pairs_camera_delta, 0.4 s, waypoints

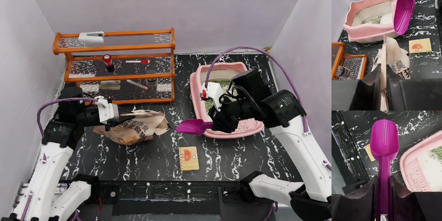R 158 43 727, -60 20 78, 37 -79 48, 20. L -115 16 743, 96 -10 28, 16 97 -20, 6. Camera 934, -1 -51 -86

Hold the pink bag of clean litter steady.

R: position x=+4 y=+1 z=-7 rotation rx=+0.3 ry=+0.5 rz=-1.1 grip=-20 | L: position x=+16 y=+4 z=+1 rotation rx=-1.3 ry=-3.3 rz=+5.0 grip=-6
